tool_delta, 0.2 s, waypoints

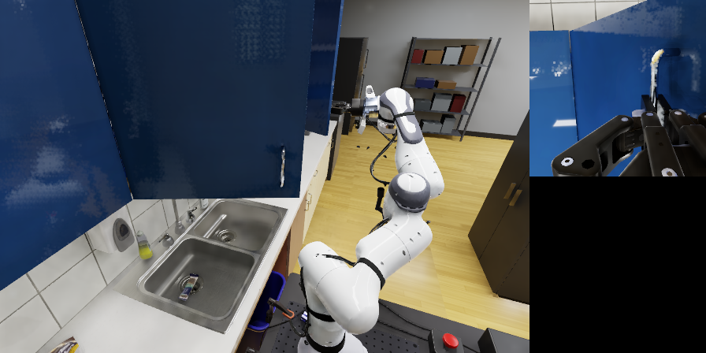R 265 301 1170, -94 12 31, -32 0 -95, 8. Camera 969, 0 48 88, 100 0 0

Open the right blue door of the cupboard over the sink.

R504495500501504500492
